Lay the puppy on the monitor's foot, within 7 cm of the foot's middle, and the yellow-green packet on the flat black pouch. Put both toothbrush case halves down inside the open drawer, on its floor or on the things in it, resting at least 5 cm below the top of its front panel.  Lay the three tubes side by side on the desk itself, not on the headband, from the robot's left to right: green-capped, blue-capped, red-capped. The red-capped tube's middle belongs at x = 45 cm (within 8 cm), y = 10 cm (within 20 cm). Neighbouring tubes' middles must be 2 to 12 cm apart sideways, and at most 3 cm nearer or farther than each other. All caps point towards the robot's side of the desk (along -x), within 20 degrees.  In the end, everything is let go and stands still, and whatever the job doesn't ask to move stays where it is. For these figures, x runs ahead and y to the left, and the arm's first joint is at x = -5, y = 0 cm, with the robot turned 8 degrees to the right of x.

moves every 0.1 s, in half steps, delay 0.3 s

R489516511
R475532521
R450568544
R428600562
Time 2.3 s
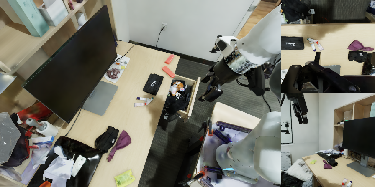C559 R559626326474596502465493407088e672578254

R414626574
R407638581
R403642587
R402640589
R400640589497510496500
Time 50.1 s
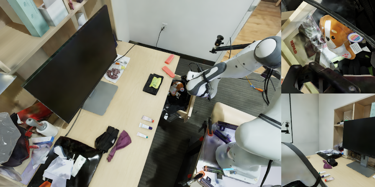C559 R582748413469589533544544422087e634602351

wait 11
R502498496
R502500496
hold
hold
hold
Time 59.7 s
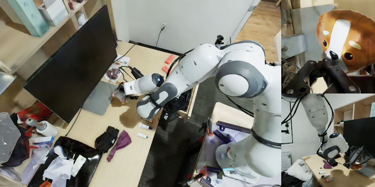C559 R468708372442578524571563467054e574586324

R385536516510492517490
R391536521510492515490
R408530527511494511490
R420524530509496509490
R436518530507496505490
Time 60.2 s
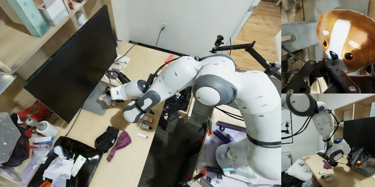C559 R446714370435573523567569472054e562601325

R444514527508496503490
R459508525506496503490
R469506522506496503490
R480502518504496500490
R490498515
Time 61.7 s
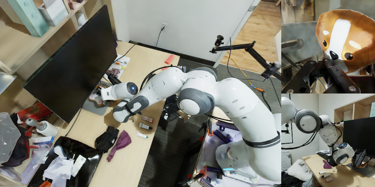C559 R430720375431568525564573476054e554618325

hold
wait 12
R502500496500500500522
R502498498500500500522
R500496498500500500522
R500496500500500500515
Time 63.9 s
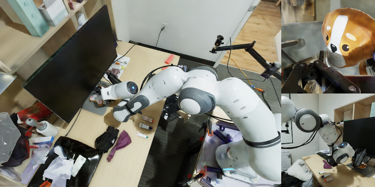C559 R430720375432569525565573477076e555616325

R616438492494502485500
R643432516488502468500
R665430532481502455500
R677430548474510450500
R682432557472518450500
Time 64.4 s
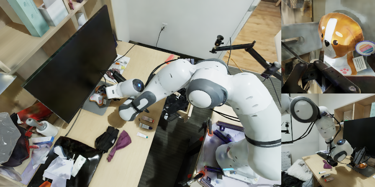C559 R442713374435572524568570476076e561604326

R678448564467536458500
R669466569464552465500
R656486578461576477500
R645500584462592483500
R636510591463608489495
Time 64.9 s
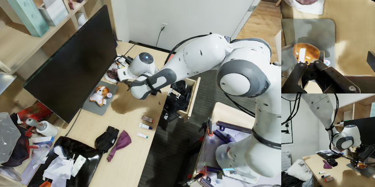C559 R474703385462591514583540461076e577582324

R629516596465618494495
R623518602468624496493
R618518605472626495500
R613516611477628493500
R609518616481628492500
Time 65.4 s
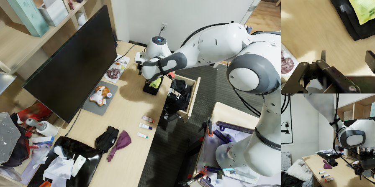C559 R507705400481598507548515414071e584577323

R604524620485628490500
R600530623487628488500
R583532615491616489494
R569532609495604489494
R541528594499580490500
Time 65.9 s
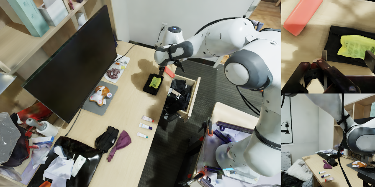C559 R538707417492600501471499404069e587579327

R521522579501562492500
R493516560505540495500
R474510545506522499500
R465506536506512499500
R462504532506506501500
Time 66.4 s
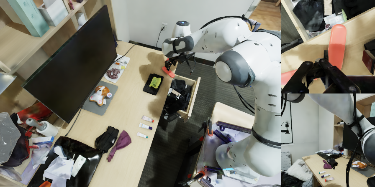C559 R556711429500600497424498435063e586584333

R466504530506504501500
R468504530506504501500
R472504529
R477502523
R486498518
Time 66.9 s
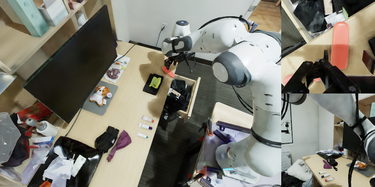C559 R556712431500600498420498440063e585586334

R495496509
R501496504
R504496499
R504496497
R503498494
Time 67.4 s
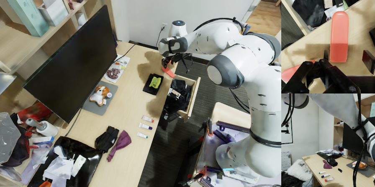C559 R552713435500600500420500440063e582589335

R501498494
R501498494
R501498494
R501498494
R501498494
R501498494
R501498494
R500498496
R500496496
R500496496
R500496496
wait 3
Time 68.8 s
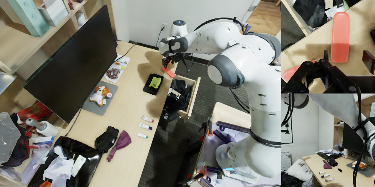C559 R553712435500600500420500441063e582589335

hold
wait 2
R503524508500496498500
R504548513
R504572513
R504592517
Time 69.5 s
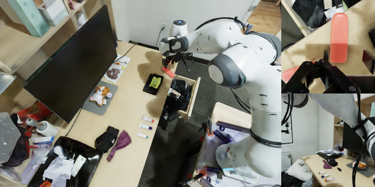C559 R553712434500600500420499441063e583589335

R500588518
R496576518
R494554517
R494536517
R494526517
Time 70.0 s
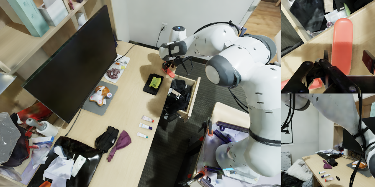C559 R554722433501600498420499440063e582593337

R496520518
R496520518
R496520518
R496520516
R496518516
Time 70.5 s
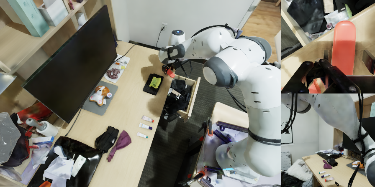C559 R554727432501600498420500439063e581595338

R496516516504500500460
R496516518504500500460
R496516516504500500460
R496514514502500500460
R497510512502500500460
R497510510500500500462
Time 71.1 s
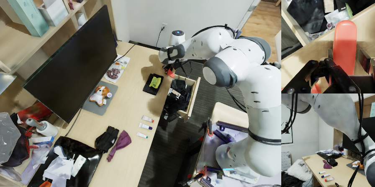C559 R554728433500600499420500439045e581596339

R499510506500500500462
R500510504500500500462
R502510502
R502510502
R502510502
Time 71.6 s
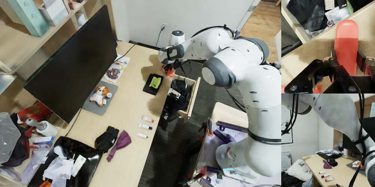C559 R554728434500600500420500439038e581596339

R502510500
R502510500
R502510500
R502510500
R502510500
R502510500
R502510500
R502510500
R502510500
R502492500
R502476498500498498490
R516458488504466499490
R529440477508434499490
R543440463512410497490
R553446448513398496490
R558456435513390494490
R559464431513388492490
R557468428513386490490
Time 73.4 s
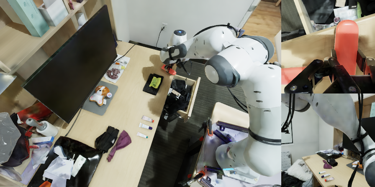C559 R556725435499600505443504418038e584593338

R555468428516386488490
R555470430516386486490
R555472430516386484490
R556484434518386482490
R556494438518388482490
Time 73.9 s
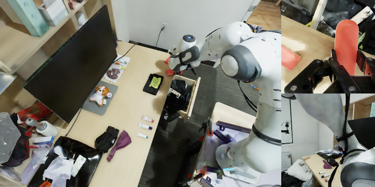C559 R565723429498599514510514402038e593584336

R554528450518400484490
R549558462516412488490
R536586482511442495490
R522608501506466503490
R508618513503484506490
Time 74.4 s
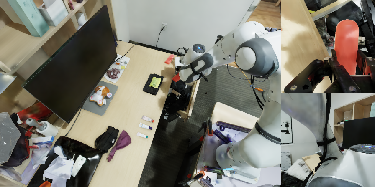C559 R575726422495597523572520433038e602581337

R499620524501490506490
R495614528501494506490
R490608529499496506490
R488600529500496504490
R489596527
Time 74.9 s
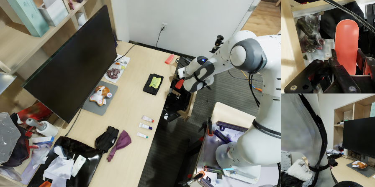C559 R580746421490596525583522448038e607594347

R489588525500496502490
R489584521498496502490
R492568517
R494554513
R497536510
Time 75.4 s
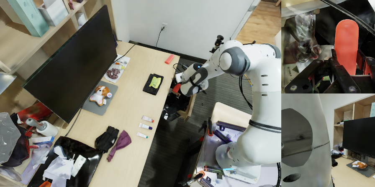C559 R578764424488596524583523449038e607610355

R497524508
R497512506
R498502504
hold
hold
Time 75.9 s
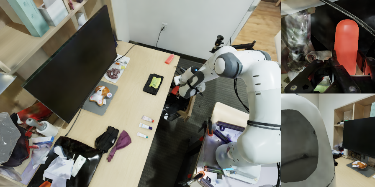C559 R578774425487596523583523449038e607620358

hold
hold
hold
R502500496500500500516
R502498496498500500516
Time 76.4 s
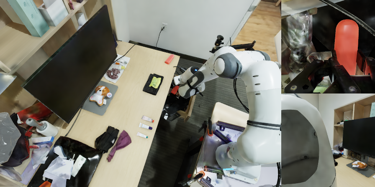C559 R577774426487596523583524449038e607620358

R502498496498502500516
R500496498498502500510
R501482492
R503468488500502500500
R511436479502502498500
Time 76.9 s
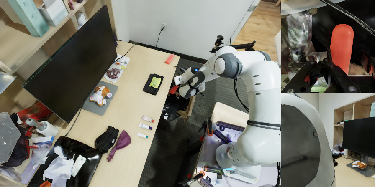C559 R578774426487596523584524451054e608620358

R518402470504502499500
R521370460504504497500
R526348451505504493500
R521328446500504486500
R513314441496506479500
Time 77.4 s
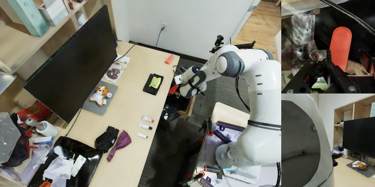C559 R578769425486596525584525451054e608615357

R499304439491506475500
R489296438488508470500
R464304461483508474500
R443318485483508478500
R420362528481508490500
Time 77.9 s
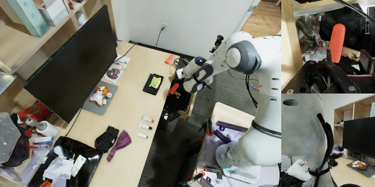C559 R579743421494597524585518451054e604592346

R399404568478508499500
R404448611479506506500
R414478645479504507500
R443502670481504510506
R461516683483504510506
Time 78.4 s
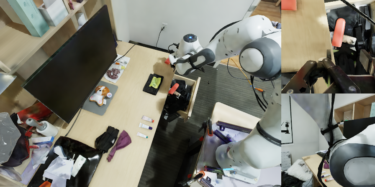C559 R567714423506599513585502448054e600578332

R471522672485502510506
R471520654489500511500
R465518619491500511500
R461512588493498509500
R461508556495498509500
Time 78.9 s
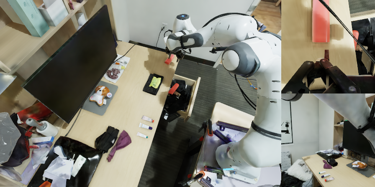C559 R562710450505600503583498445062e599595346

R460504531497496508500
R462500515499496508500
R465496504497496508500
R466494498497496508500
R468494494497496506500
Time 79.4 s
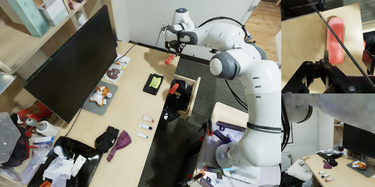C559 R562713464503600501583498444062e598613354

R474496495500496504500
R482498496
R490502497
hold
R504502500
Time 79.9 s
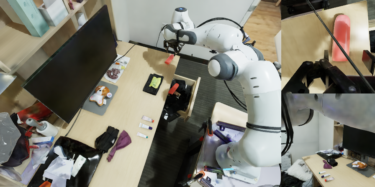C559 R558712464500600500583500445062e597616355

R506500501
R506500501
R506498501
hold
hold
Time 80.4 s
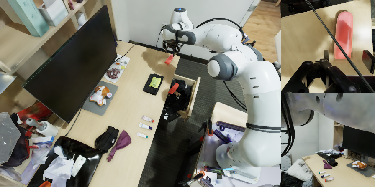C559 R557712464500600500584500445062e596616354

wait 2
R503508504
R507518509
R510532519
R510544529
R507562529
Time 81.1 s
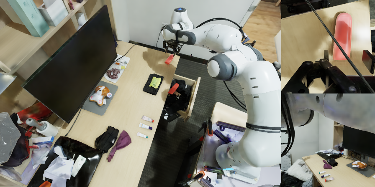C559 R558713464501600500584499445062e596616355

R503578523
R500574514
R499564508
R499544506
R500526504
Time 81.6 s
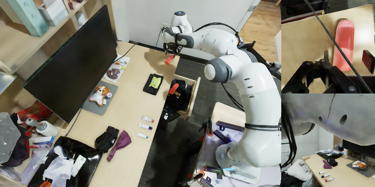C559 R560721467501600500584499445062e596624356

R500516504
R500512502
R502512502
R502514500
R502512500
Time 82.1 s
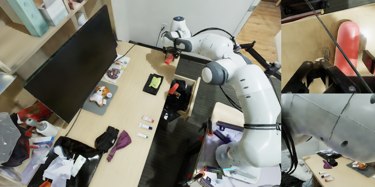C559 R560728466501600499584499445062e596629357

R502510500
R502508500500500502460
R502508500500500502460
R502506500500500502460
R502506500500500502460
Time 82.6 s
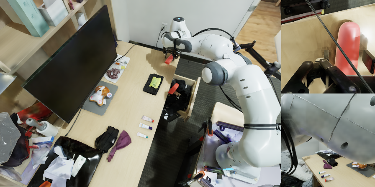C559 R560729466501600500584499445061e596630357

R502502500500500502460
R502502500500500502462
R502502500500500500462
R500502498500500500462
hold
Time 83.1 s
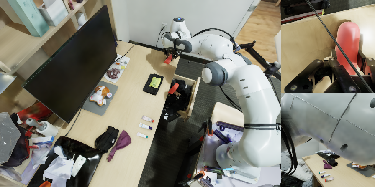C559 R560729467500600500584500446038e596630357

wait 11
R500484496
R500466496
R499452472502500498490
R501446456
R502430418504500497490
R506434418
R511442378505504493490
